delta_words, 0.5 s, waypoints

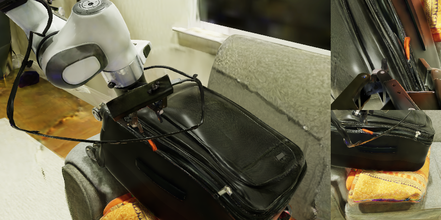R -39 455 772, 29 90 33, -89 38 -25, 48. Camera 907, 0 48 88, 100 0 0

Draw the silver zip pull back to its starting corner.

R right 95 down 15 near 82 tipaway 1 cw 23 tipleft 27 close 1
